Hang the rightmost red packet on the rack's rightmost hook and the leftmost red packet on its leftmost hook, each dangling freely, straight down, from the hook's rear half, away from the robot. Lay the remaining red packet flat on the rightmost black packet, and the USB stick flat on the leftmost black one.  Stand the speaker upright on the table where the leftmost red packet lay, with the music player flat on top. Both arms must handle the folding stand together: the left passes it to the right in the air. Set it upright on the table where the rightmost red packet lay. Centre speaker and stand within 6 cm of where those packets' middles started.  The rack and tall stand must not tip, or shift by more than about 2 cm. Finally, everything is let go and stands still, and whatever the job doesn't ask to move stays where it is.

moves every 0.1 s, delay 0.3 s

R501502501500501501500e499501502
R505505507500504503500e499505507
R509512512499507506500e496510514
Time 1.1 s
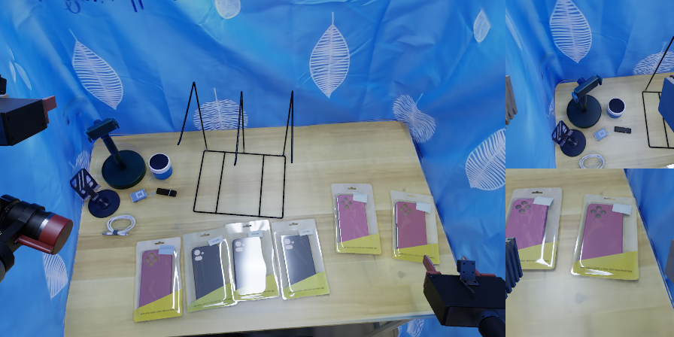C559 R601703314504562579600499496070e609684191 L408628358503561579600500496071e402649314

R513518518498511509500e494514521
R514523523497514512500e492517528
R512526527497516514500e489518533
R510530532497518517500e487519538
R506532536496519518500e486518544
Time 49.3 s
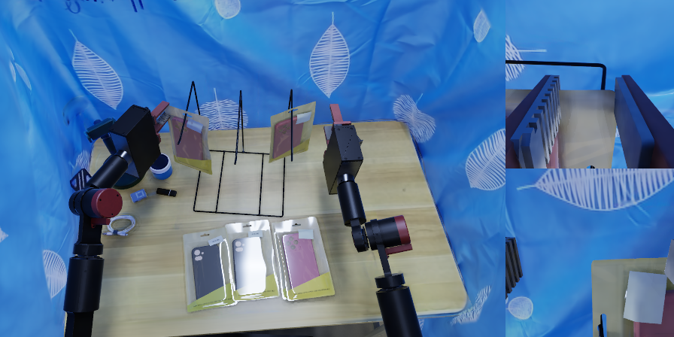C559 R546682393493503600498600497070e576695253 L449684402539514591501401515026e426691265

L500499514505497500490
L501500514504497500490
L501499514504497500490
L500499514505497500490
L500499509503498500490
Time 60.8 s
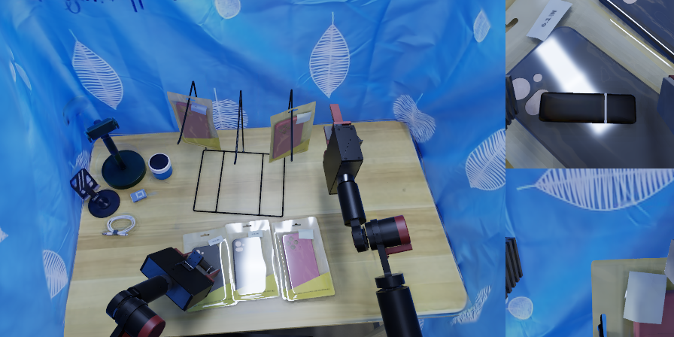C559 R546682393493503600498600497070e576695253 L471745324541577549577499437069e412698224

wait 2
L497502507500498501500e500501505
L486506528501493502500e500503519
L471508554502487503500e500504537
L457505576502481503500e500503553
L448498590503477502500e500499563
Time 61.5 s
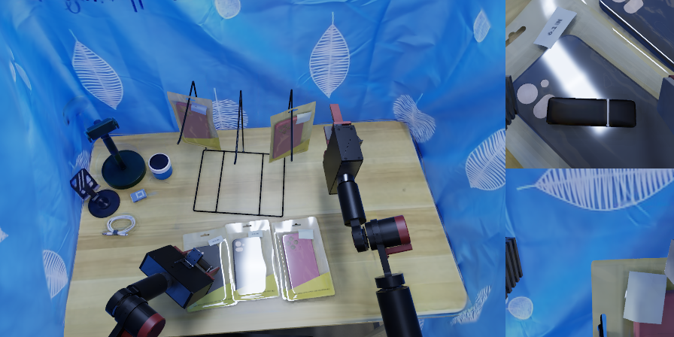C559 R546682393493503600498600497070e576695253 L470744327539578550579500439069e412698227

L443489594505475501500e499493566
L443482588505475499500e499489562
L448477576505477497500e500485555
L460477557504482496500e500486542
L476485534503490497500e500490525
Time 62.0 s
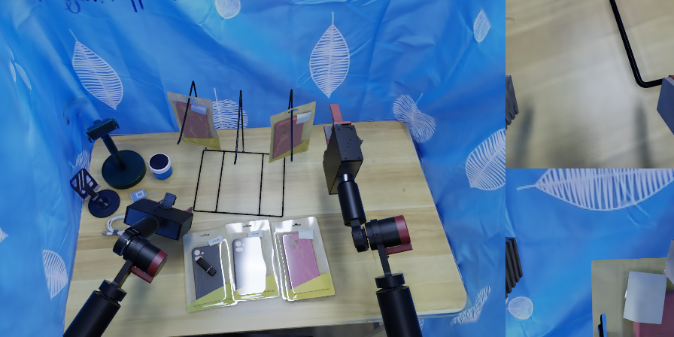C559 R546682393493503600498600497070e576695253 L446745369513576564597504475069e413697253

L492493514502497499500e500496509
L499499502
hold
hold
hold
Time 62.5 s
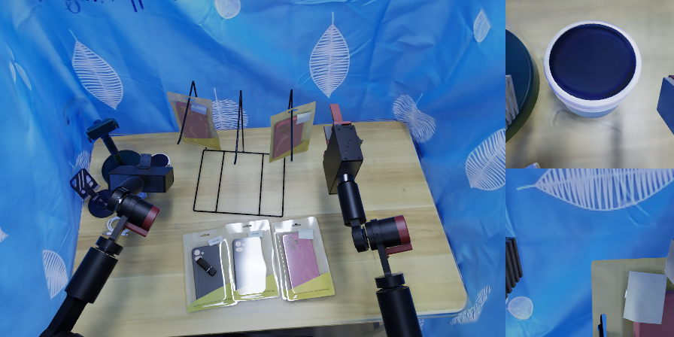C559 R546682393493503600498600497070e576695253 L432737390502572569600501497069e413692270

hold
L500505504
L501509508
L502510510
L501506507
L500504507
L500508509
L500509510
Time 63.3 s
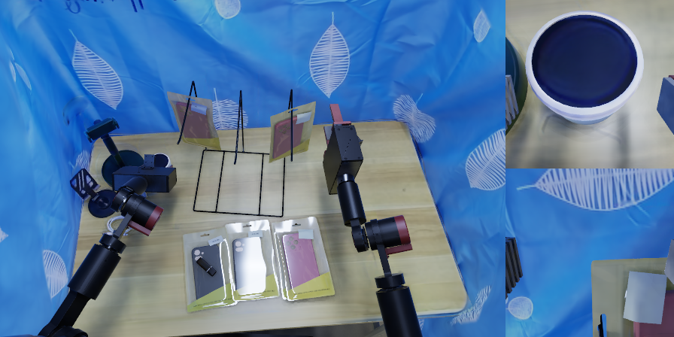C559 R546682393493503600498600497070e576695253 L433741392502572569600501496069e414691272

L500509510
L500509510
L500506507
L500502503500500499493
L500501501500499499493
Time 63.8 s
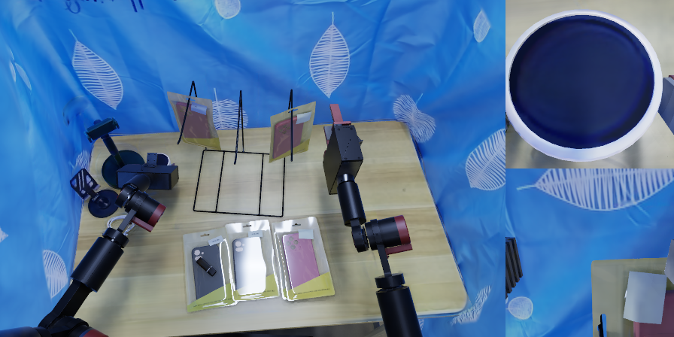C559 R546682393493503600498600497070e576695253 L433746398502572569600500497069e414689276

L500500501500499500486
L500500500500500500486
L500500500500500500486
L500500500500500500493
L500499500500500500493
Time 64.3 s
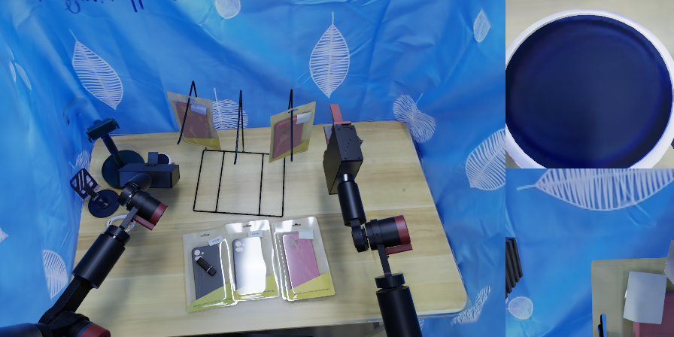C559 R546682393493503600498600497070e576695253 L433747398502572569600500497062e414689278

L500494499500500500493
L501488500
L501487500
L501486500
L501485500500501500490
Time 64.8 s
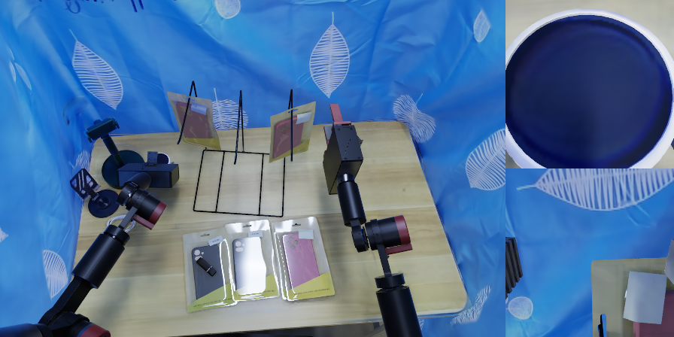C559 R546682393493503600498600497070e576695253 L433745398502572569600500498062e414689278

L501491500
L501491500
L500488500
L500486500
L500486500
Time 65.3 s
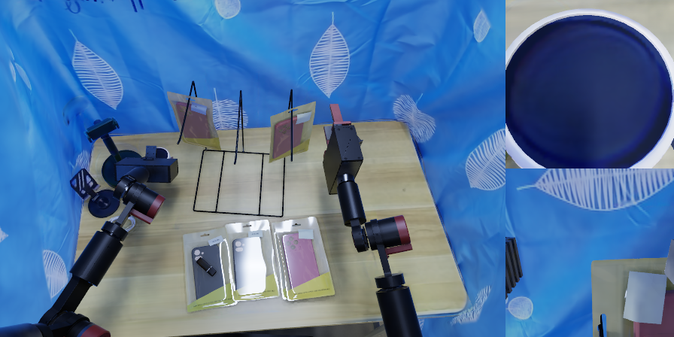C559 R546682393493503600498600497070e576695253 L434739398503573569600499497062e414689278

L500486500
L501492500
L501498500
hold
hold
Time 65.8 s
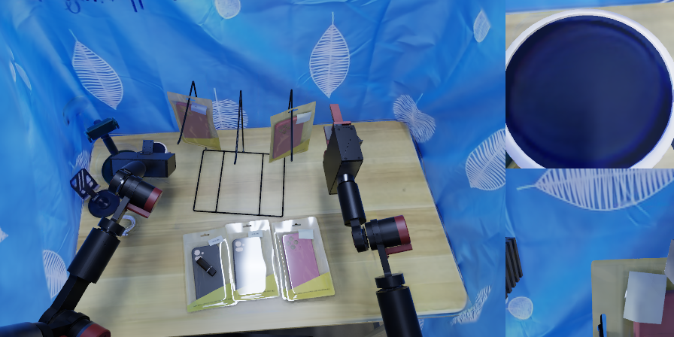C559 R546682393493503600498600497070e576695253 L433732398502572569600500497062e414689278

L501501497e500502497
L505506487500503501490e500507487
L510511473500505502490e501513474
L514516459500507502490e501518461
L515519447500508502490e501519450
L516519437499508501490e501517441
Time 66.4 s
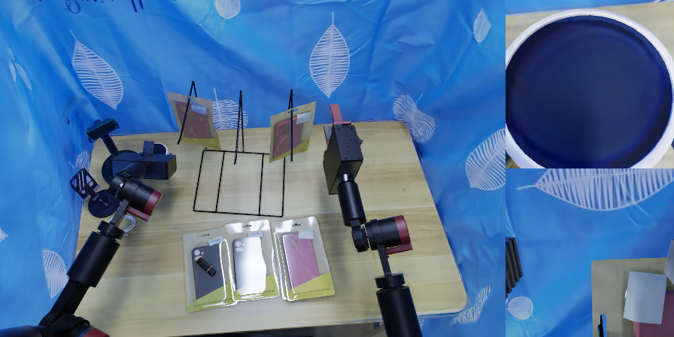C559 R546682393493503600498600497070e576695253 L435732395504572569600501494062e414690274

L515513431499508501490e501513435
L513506428499508500490e501508431
L509501427499507499490e501502429
L504496430499505499490e501496431
L499492435499503498490e501490435
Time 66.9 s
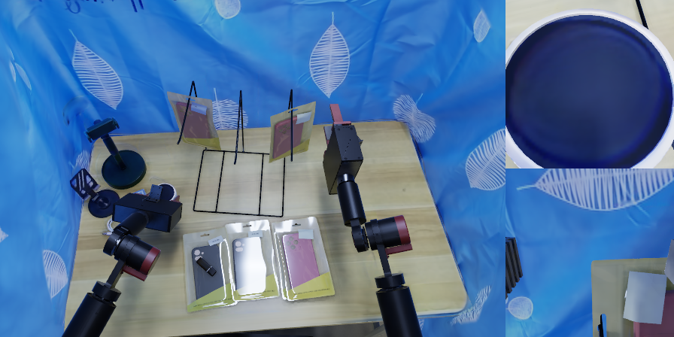C559 R546682393493503600498600497070e576695253 L442738365512572569598504479062e414698246

L496493443499502498490e501487443
L494490454e501486453
L494491466499501499490e501488467
L496496480e501492481
L498499492e501497493
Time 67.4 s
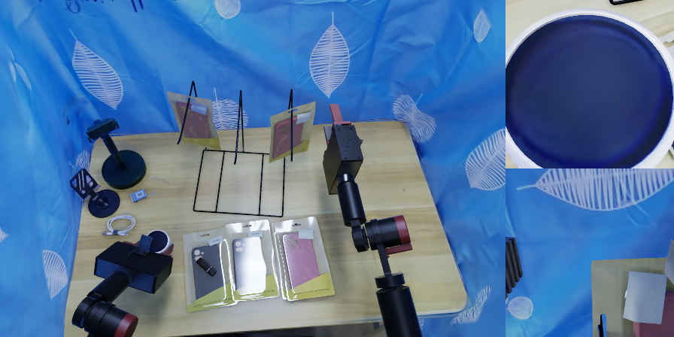C559 R546682393493503600498600497070e576695253 L441734329519572567596501471062e413695214

L500501498
hold
hold
hold
hold
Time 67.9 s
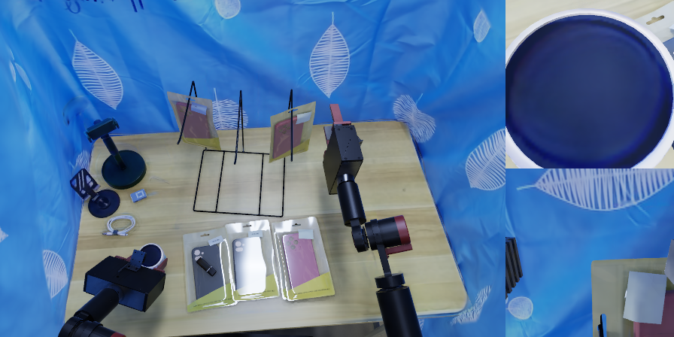C559 R546682393493503600498600497070e576695253 L440733324520573566596500470062e413692206

L500506500
L500512500
L499514499
L499514499
L500510499
L500510500
L500513500
L500514500
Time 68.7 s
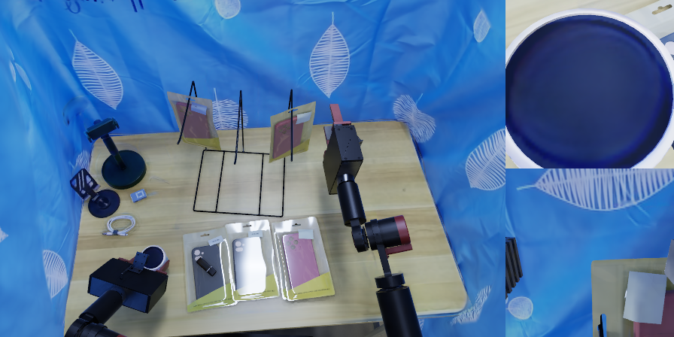C559 R546682393493503600498600497070e576695253 L440738324520572566595501470062e412691205

L500513500
L500507500
L500504500
L500505501
L500503501500499500514
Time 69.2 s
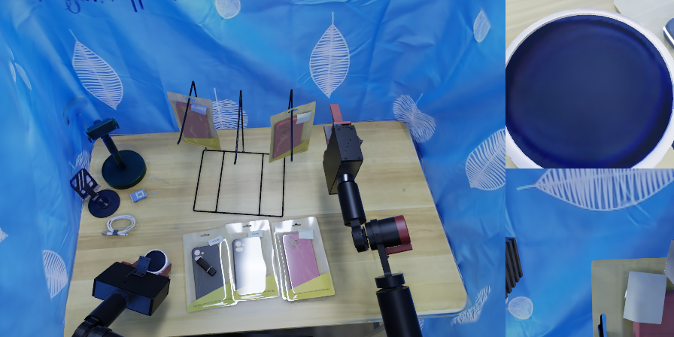C559 R546682393493503600498600497070e576695253 L440745324520572566595501470062e411691205

L500500500500499500509
L500499500500500500505
hold
hold
hold
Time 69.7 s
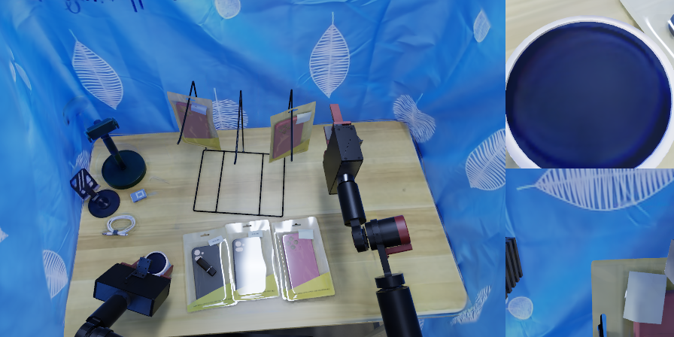C559 R546682393493503600498600497070e576695253 L440746324520572566596500471070e412691205

L500494500
L500488500
L500486500
L500487500
L500487500
L500486500
L500486500
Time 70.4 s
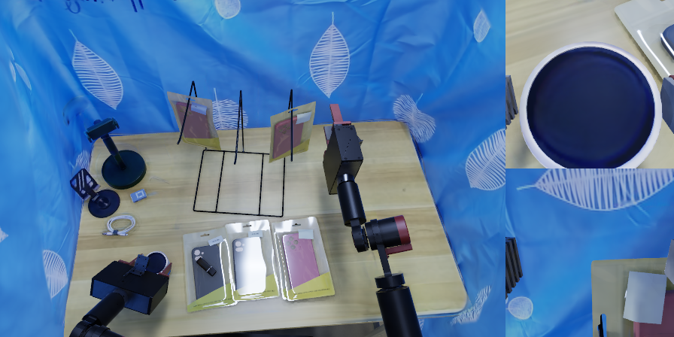C559 R546682393493503600498600497070e576695253 L440742324520572566596500471070e412691205

L500491500
L500497500
hold
hold
hold
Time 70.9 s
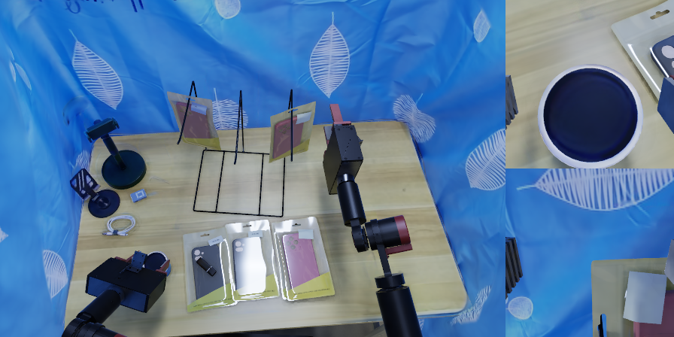C559 R546682393493503600498600497070e576695253 L440736324520572566596500471070e413692206

L500503503499499500500e499502505
L501509511497497499500e499507517
L501515522495494499500e500512533
L497519533493491499500e500515547
L492519544492487500500e500514561
L486514552492483500500e500510569
L479508555492480501500e500504574
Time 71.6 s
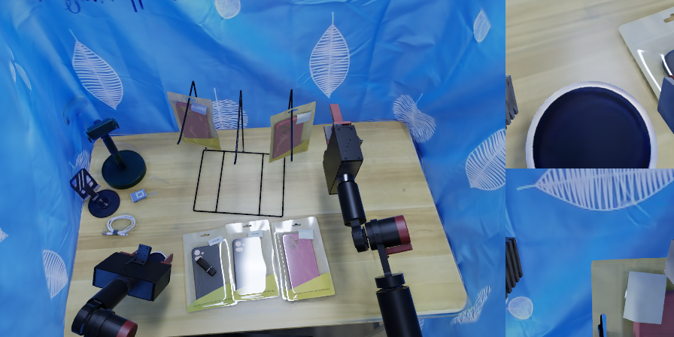C559 R546682393493503600498600497070e576695253 L440742332515577562598497480070e414695219

L473500555493478501500e499497574
L470490554495478502500e499491571
L470484548497478502500e500486564
L473481538498480501500e500484552
L480481529499485501500e500485539
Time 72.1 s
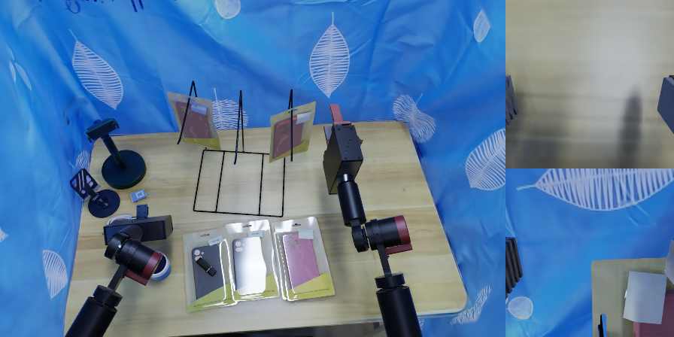C559 R546682393493503600498600497070e576695253 L430747357494585552599498515070e414697250

L488488517499491501500e500490524
L496493507e500496508
L499498501
hold
hold
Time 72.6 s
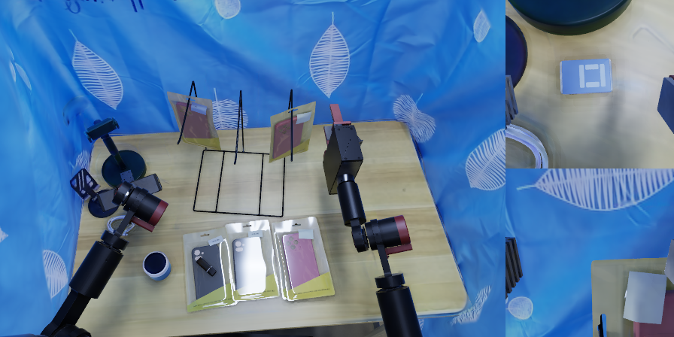C559 R546682393493503600498600497070e576695253 L420739373479586546591501541070e415691273

hold
L499506502500499500495
L497511504501498500495
L496512505501498500491
L497509503500499500493
L498509503500498500500
L498512503
